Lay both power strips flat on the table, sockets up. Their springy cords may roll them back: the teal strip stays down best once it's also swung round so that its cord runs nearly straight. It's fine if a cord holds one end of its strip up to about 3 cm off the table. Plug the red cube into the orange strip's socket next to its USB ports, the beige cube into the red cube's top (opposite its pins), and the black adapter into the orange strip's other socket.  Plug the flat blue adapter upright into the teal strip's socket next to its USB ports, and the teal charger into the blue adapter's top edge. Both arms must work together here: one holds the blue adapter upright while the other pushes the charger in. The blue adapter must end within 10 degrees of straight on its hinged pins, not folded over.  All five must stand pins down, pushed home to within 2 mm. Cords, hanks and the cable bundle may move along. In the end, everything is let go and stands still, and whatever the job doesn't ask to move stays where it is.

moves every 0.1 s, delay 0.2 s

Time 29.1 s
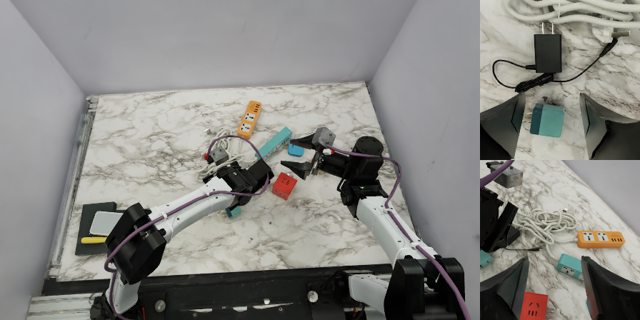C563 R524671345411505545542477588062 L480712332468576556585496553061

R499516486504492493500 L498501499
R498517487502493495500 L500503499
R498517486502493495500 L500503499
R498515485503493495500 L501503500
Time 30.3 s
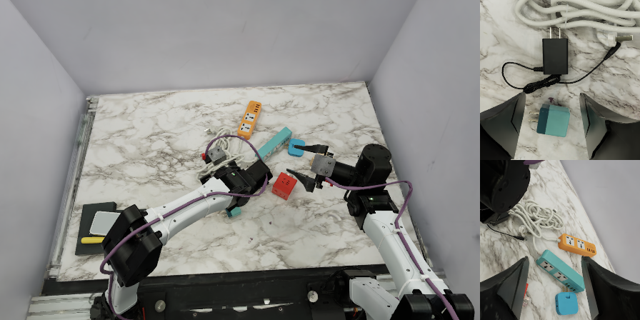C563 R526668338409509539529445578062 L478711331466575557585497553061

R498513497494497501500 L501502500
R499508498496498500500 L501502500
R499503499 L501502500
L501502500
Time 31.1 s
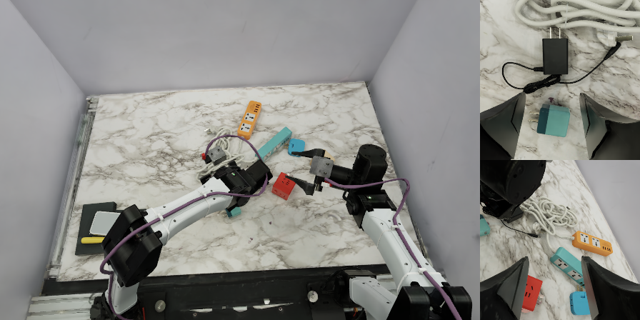C563 R525674336407511535526451583062 L478711331466575557585497553061

R500496501
R500496502
R500496501
R500496502
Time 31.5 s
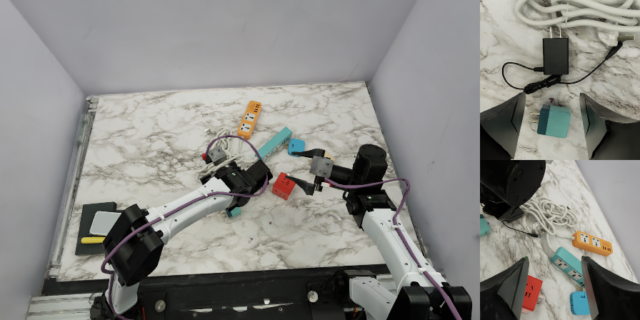C563 R525674336407511535525451584062 L478711331466575557585498553061

R501496502 L498509505
R501496502 L495517509
R501496502 L493522512
R500496501 L493521510
R500497501 L493519511
L494516510
L495515508
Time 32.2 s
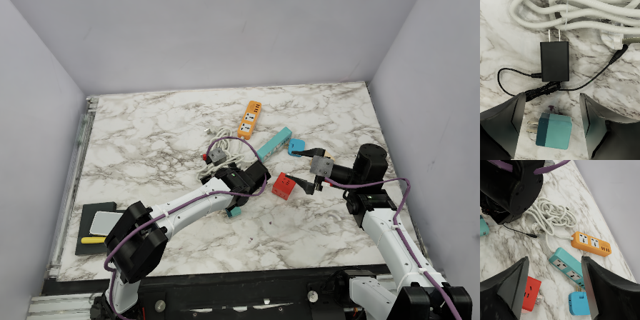C563 R525673336407511535525451583062 L477716333466575557585499552061

L494515507
L495513506
L495512506500499500490
L495512506500499500490
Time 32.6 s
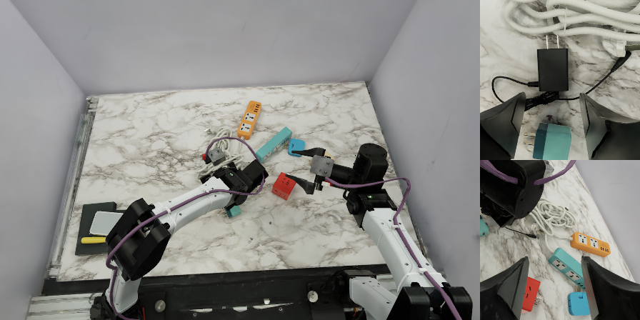C563 R525673336407511535526450583062 L477719335467575557585499552061

L494513506500499500492
L493511505
L493508504
L494505503
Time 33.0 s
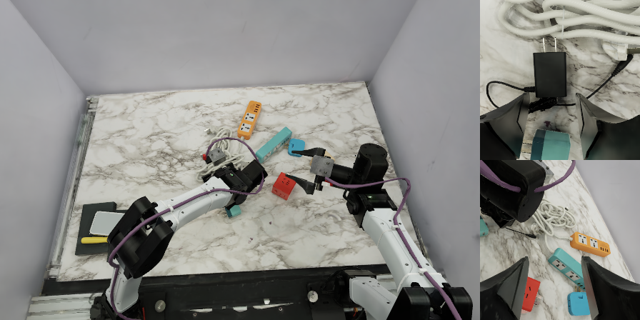C563 R525673336407511535526450583062 L476721336467575557586499552052

L495504502
L495504502
L495504501
L497502501
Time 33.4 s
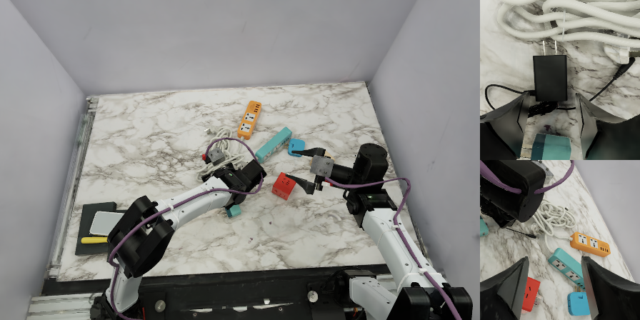C563 R525673336407511535526450583062 L476722337467575557586498552051

L498501500
hold
hold
hold
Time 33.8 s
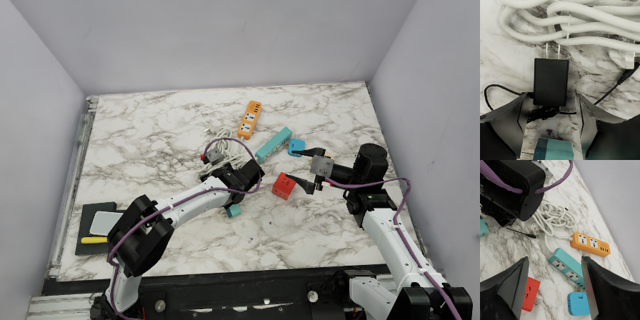C563 R525673336407511535525450583062 L475723337466575557585498553051

L500500500500500500460
L500500500500500500460
L500500500500500500460
L500500500500500500466
L500500500500500500466
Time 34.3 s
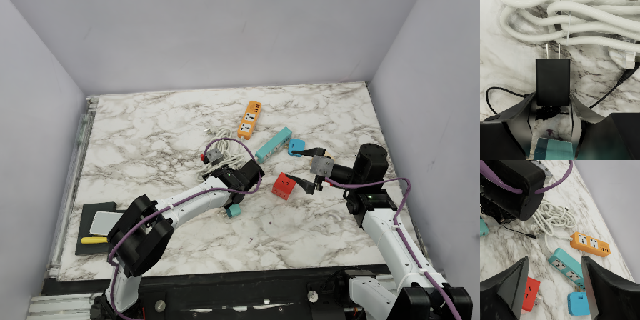C563 R525673336407511535525450583062 L475723337466575557585498553035

L500500500500500500466
L505492490
L511485481
L511470479
L511456480500499499490
R485500499 L508446488499498493490
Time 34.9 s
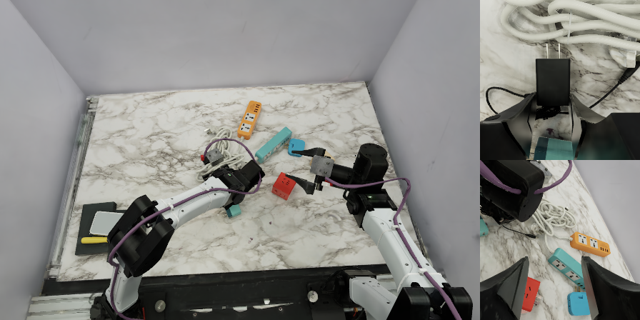C563 R525673336407511535525450583062 L475723336466575557585499553035

R470500499 L505439497500496488490
R457499499 L502437500499496484490
R468501500 L501450501500496487490
R472504503499505502500 L500456502499496486490
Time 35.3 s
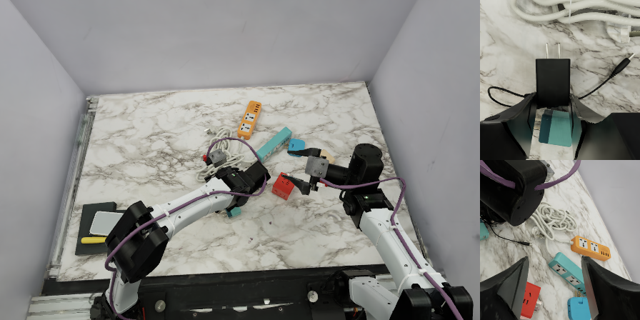C563 R520672335406511533523449583062 L477715331467578554585500552035

R471506505498506502500 L500460500497497485490
R461508503497505502500 L501457500496497482490
R469512502496504501500 L503459502499497484490
R472512505495506501500 L504456502499497483490
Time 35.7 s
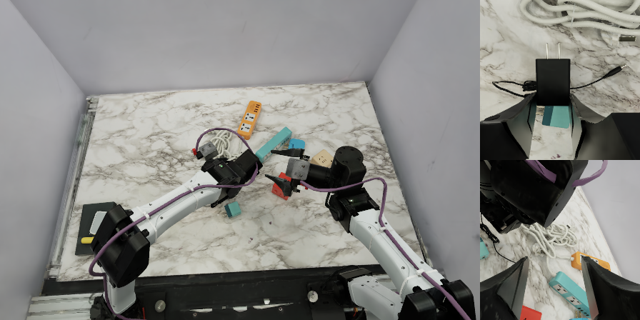C563 R509669334406510532522446581062 L476707331473583549583494556035

R471508507497507501500 L505458501499498482490
R461506505497505502500 L504458500497498480490
R469503504498504502500 L503462502499498484490
R470497508500505503500 L503460501499499483490
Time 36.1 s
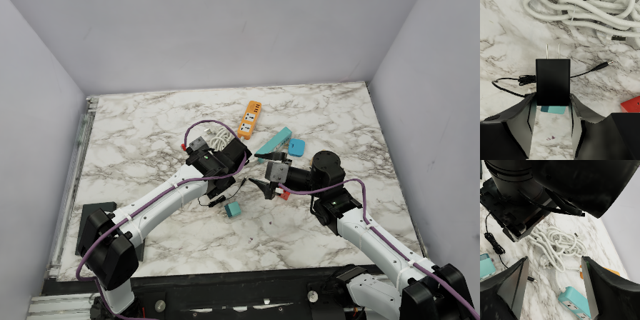C563 R498672333406511532522449583062 L475701331482588544579486559035

R468493510501506503500 L505460500499500483490
R457492508501505503500 L505459500498499481490
R466495505500504503500 L504461501500499484490
R484496507500505503500 L504458502499499481490
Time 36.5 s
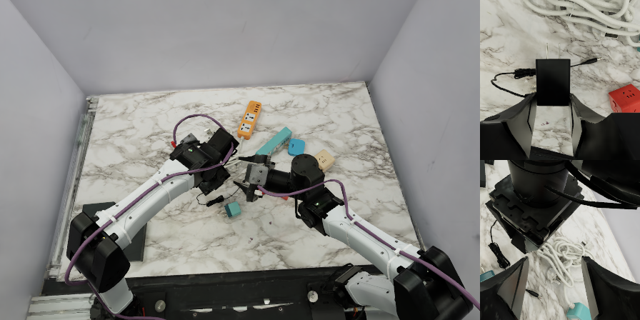C563 R487673332406512532522449583062 L474697331492592539575480563035

R498496509500506503500 L504455500497499477490
R500495508501504503500 L502451501496498473490
R500495507500503503500 L501448502496497471490
R500495506500503503500 L503448499496497470490
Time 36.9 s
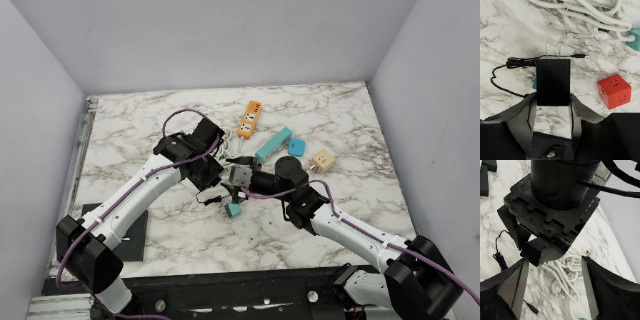C563 R480673331406513533522449583062 L472692332504594534569473568035

R499496505500502503500 L506449498495498469490
R499498504 L507452497495498468490
R499499502 L506453497494498468490
L507456497494498468490
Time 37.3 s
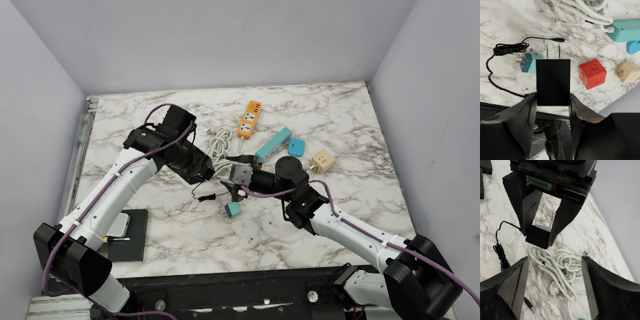C563 R480672332407511534525450583062 L469684334523593528556464574035

L507460496494498469490
L509466495496499475490
L509471495496499475490
L509471496497498474490
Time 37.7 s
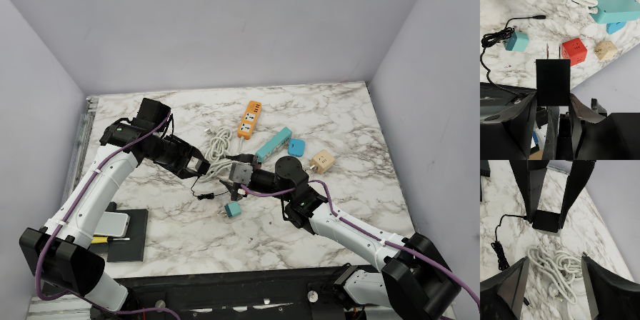C563 R480672333407510535526450583062 L467677334543587523543458580035

L507476497498498475490
L506479499499498478490
L508480500501499481490
L510479500502500484490
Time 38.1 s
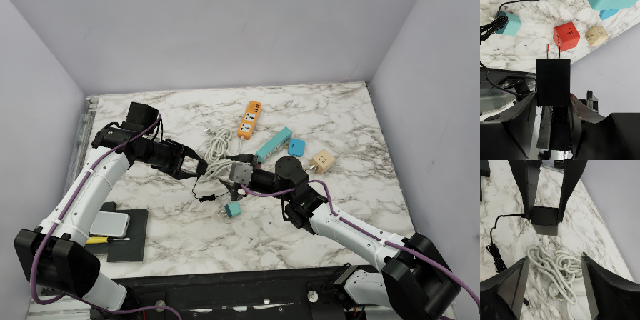C563 R480672333407510535526450583062 L466677334557580519532457584035

L509477500503501487490
L509475500504501489490
L508475499504501491490
L507477498504501492490
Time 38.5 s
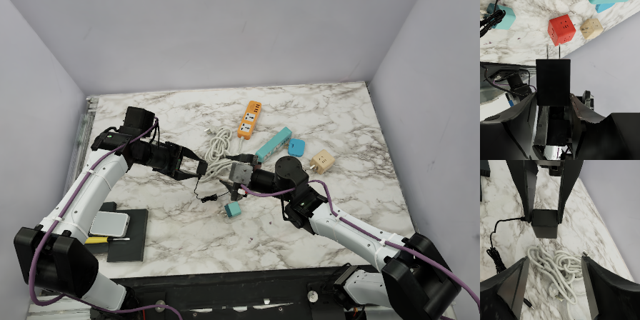C563 R480672333407510535526450583062 L467678334563576518527456586035

L506478498504501493490
L505480498503500494490
L504485499502500495490
L502492500
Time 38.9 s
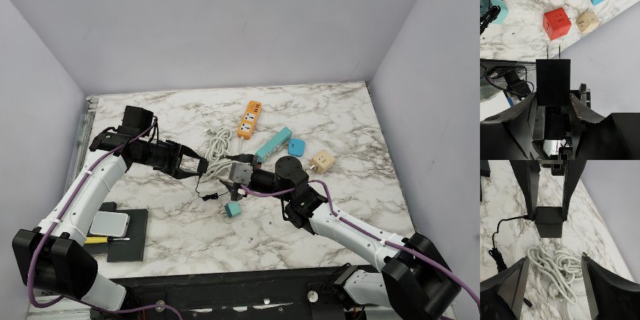C563 R480672333407510535526450583062 L468675334566572520526453585035

L501498501
hold
L500502501
L499502501
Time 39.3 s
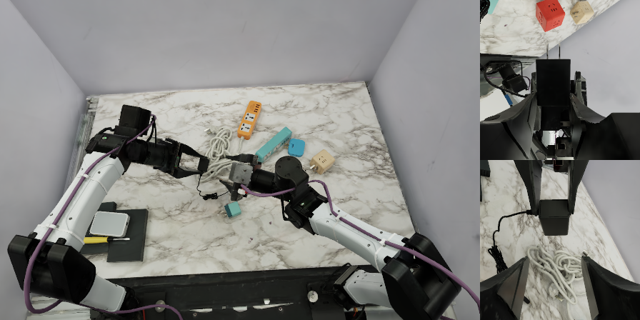C563 R480672333407510535526450583062 L469671334569569521524451584035

L500502501
L499502501
L499502501
L499502501
L500502501
L500502501
R489501505500501499500 L500502501
R480503509 L500502501
R474504513500501498500 L500502501
R477507510
R481507508
R484505507
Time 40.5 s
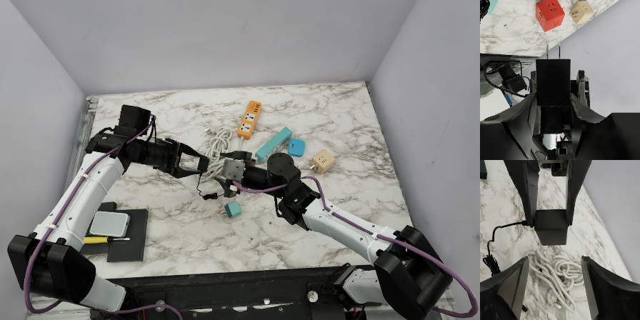C563 R475672335407511535526450583062 L469671334569569521524451584035

R484504506
R485505505
R488504504
R488502503500500500489
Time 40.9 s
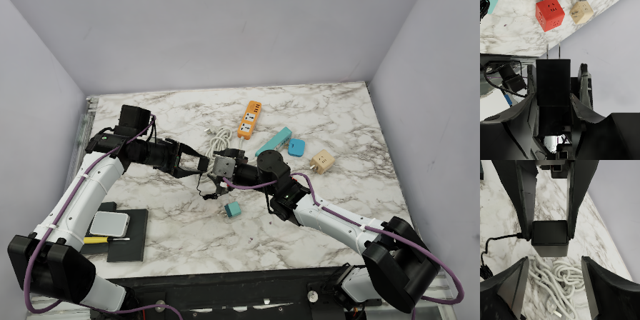C563 R471673337407512536526450583062 L469671334569569521524451584035

R488502503500500500489
R486502503500500500492
R488504503
R491505502
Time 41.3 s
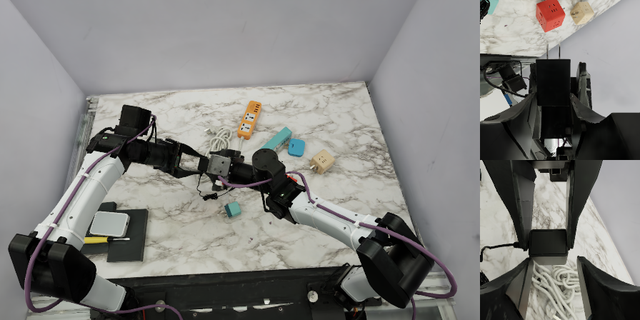C563 R469673338408512537526450583052 L469672334569570520524452584035

R494504500
R495503500
R495502499
R495502499
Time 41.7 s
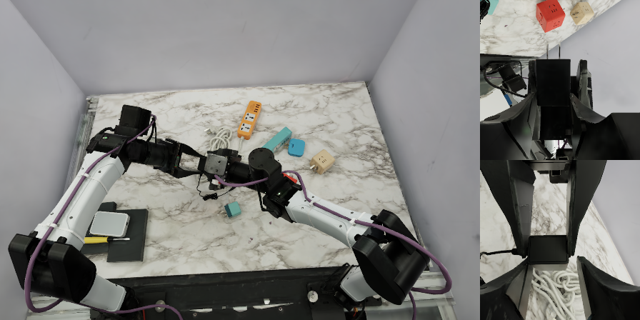C563 R467674339408512537526450582052 L469672334569570520524452584035

R495502499
R497502500
hold
R499498501
R500496501
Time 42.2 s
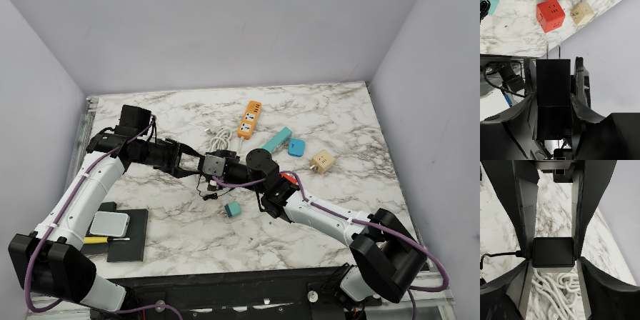C563 R466675339408513536525450583052 L469672334569570521524452584035

R500497501
R500497500
hold
hold
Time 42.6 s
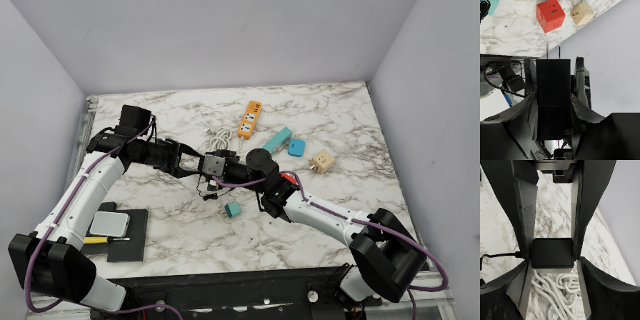C563 R466675339408513536526450583052 L469672334569570521524452584035

hold
hold
R500500500500500500460
R500500500500500500460
R500500500500500500460
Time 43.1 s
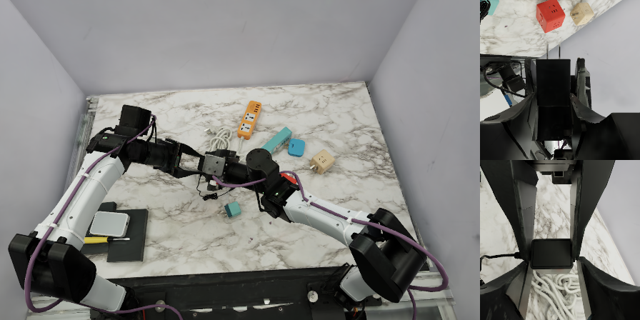C563 R466675339408512536526450583046 L469672334569570521524452584035

R501499501500500500467
R501499501500500500467
R501499501500500500467
hold
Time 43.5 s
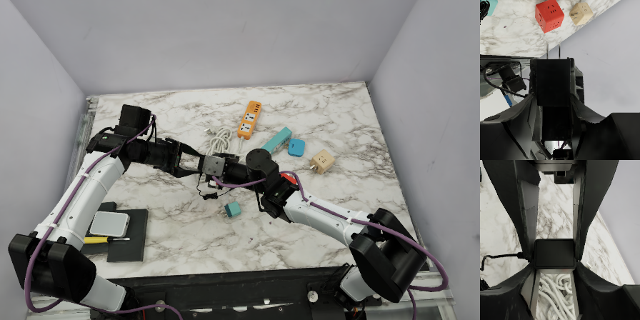C563 R466675339408513536525450583035 L469672334569570521524451584035

hold
L500500499500500501523
L500500499500500501523
L500500499500500500522
L499502498
L499503497
L500503497
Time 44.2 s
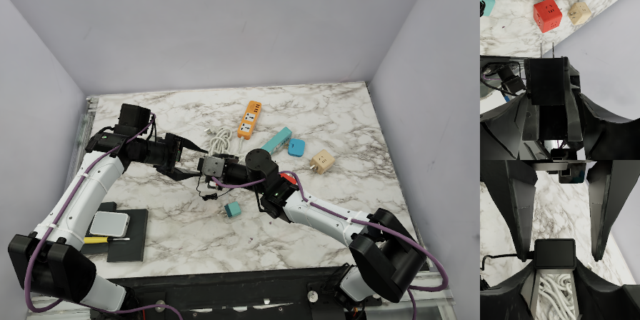C563 R466675338407513535525450583035 L469671335569569522524450583056

L500503497
L491495495
L483488494
L476480491
R500498501 L472473490
R500484499 L480476495507505499519
R499471498 L488482499513508497519
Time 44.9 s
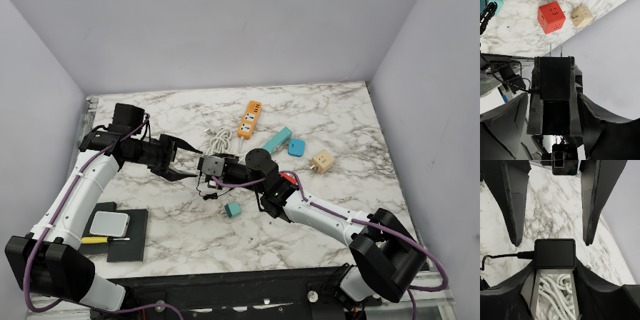C563 R466675339408513536525450583035 L464670334567571521522454586056

R500457497 L494490503517510496513
R501462495 L497491503515508496500
R504470495 L496495509520509495500
R504483496497499499490 L495500514523511495500
